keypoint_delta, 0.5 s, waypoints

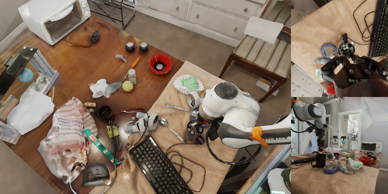R 251 901 320, -2 100 2, -88 -1 -48, 25. Camera 1046, 0 89 46, 100 0 0

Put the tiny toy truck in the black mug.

R493516503482500483526500506
